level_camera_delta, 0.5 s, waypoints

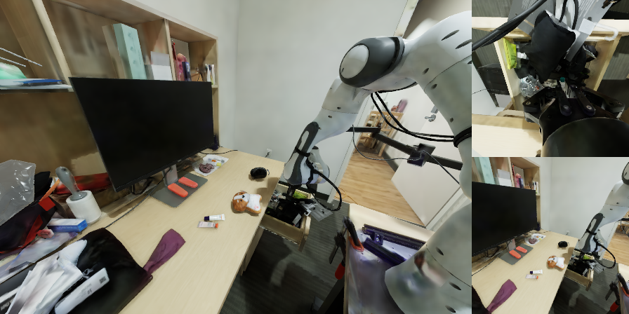R 316 587 664, -5 99 13, -46 9 -88, 15. Camera 520, 2 45 89, 100 -4 0

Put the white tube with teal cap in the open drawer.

R478564518502501500485
